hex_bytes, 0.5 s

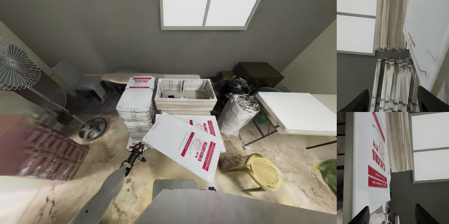R 275 798 -36, -10 4 99, 9 -99 5, 48. L -235 795 253, 44 0 90, 9 99 -5, 49. Base. Camera 895, -1 80 60, 100 1 0

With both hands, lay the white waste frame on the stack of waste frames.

8437398047B386072E88F7CA8BB8187FC8938E08A9800800800
